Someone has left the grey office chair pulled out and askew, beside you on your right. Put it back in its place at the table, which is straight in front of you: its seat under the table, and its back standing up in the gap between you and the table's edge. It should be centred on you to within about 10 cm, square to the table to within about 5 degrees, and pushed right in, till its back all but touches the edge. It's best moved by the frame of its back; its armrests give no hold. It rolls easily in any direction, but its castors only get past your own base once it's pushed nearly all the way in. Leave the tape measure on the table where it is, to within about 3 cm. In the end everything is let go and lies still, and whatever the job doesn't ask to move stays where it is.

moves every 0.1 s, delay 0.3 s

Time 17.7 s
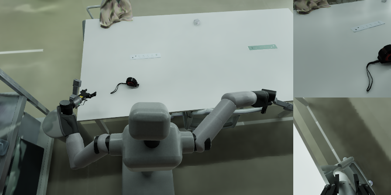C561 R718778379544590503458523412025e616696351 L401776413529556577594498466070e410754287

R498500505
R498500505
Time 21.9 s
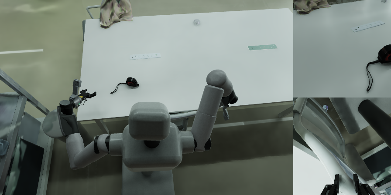C561 R593778369444583493464468413025e584660358 L401776413529556577594498466070e410754287

R467500497497503510500
R471500496496503509500
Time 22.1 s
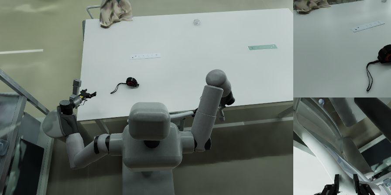C561 R586778369439579493464464414025e583660359 L401776413529556577594498466070e410754287

R473500496496502508500e498506504
R475500498497502506500e494506506
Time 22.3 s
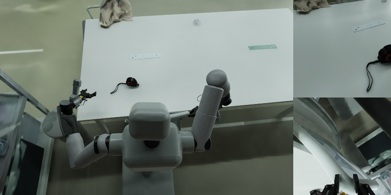C561 R580778368433574492465460415025e584661359 L401776413529556577594498466070e410754287

R477501499498501505500
R479500501498501505500
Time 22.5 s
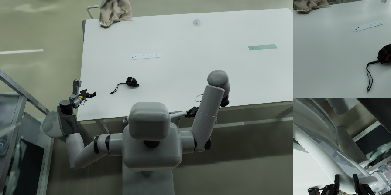C561 R575778368429570492466456417025e585661359 L401776413529556577594498466070e410754287

R482500502498501504500
R485500502498501503500
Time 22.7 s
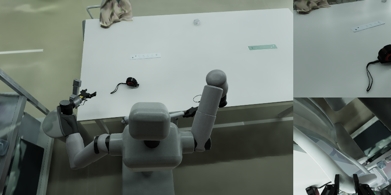C561 R570778367427568491466453418025e584662360 L401776413529556577594498466070e410754287

R487500502499501503500
R492500501
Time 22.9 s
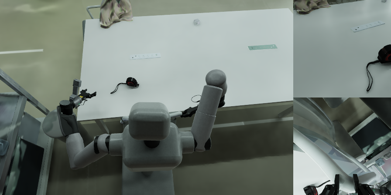C561 R567778367425566491467451419025e583663360 L401776413529556577594498466070e410754287

R496500500
hold
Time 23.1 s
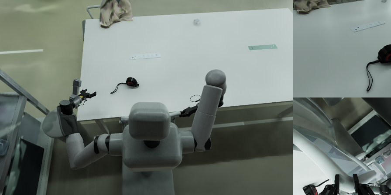C561 R564778368424564491467449420025e583663360 L401776413529556577594498466070e410754287

hold
hold
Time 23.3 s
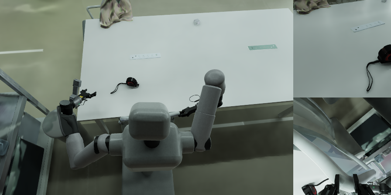C561 R563778368423563491468449420025e582663361 L401776413529556577594498466070e410754287

R507500497500499499540
R516499493501499497540
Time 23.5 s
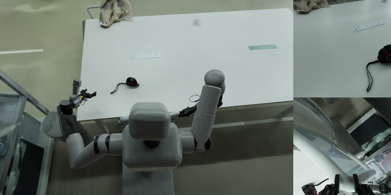C561 R563778368423563491468449420025e582663361 L401776413529556577594498466070e410754287

R530495490502498495534
R537489490503498493515
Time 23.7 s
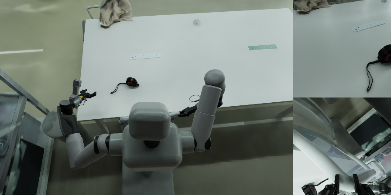C561 R563777368423563491468449420030e582663361 L401776413529556577594498466070e410754287

R537485494503498493505
R533482497503498494500
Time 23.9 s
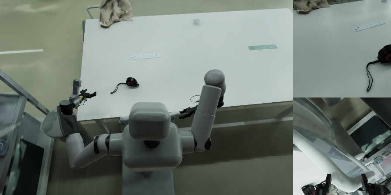C561 R567777366425565490468451419060e582663361 L401776413529556577594498466070e410754287

R525485500502499495500
R518488501501500496500e508487487
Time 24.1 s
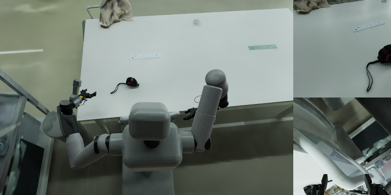C561 R574775365428568491467454418069e583661359 L401776413529556577594498466070e410754287

R509493500e508491490
R503497502
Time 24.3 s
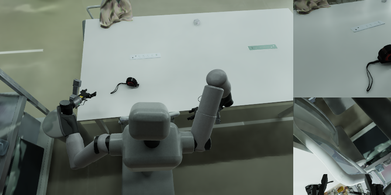C561 R580771365430571491467457416070e583658357 L401776413529556577594498466070e410754287

hold
hold
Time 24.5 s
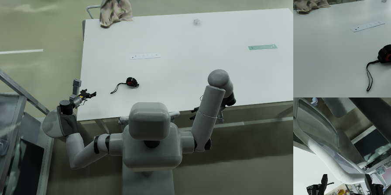C561 R582770364432573491466458416070e584656356 L401776413529556577594498466070e410754287

hold
hold
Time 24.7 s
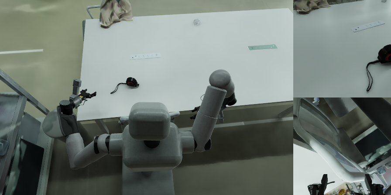C561 R583769365432573492466458416070e585655355 L401776413529556577594498466070e410754287

hold
hold
hold
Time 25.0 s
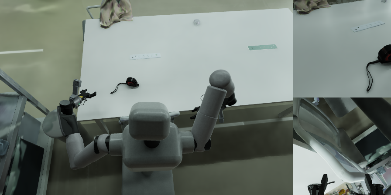C561 R583769365432573491466458416070e585655355 L401776413529556577594498466070e410754287

hold
hold
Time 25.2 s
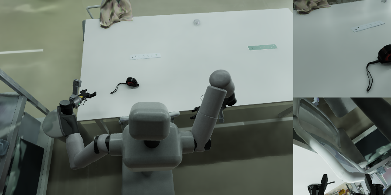C561 R583769365432573491466458416070e585655355 L401776413529556577594498466070e410754287

hold
hold
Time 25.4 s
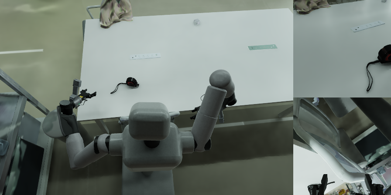C561 R583769365432573491466458416070e585655355 L401776413529556577594498466070e410754287

hold
hold
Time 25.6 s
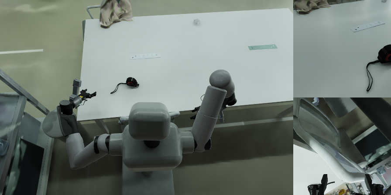C561 R583769365432573491466458416070e585655355 L401776413529556577594498466070e410754287

done
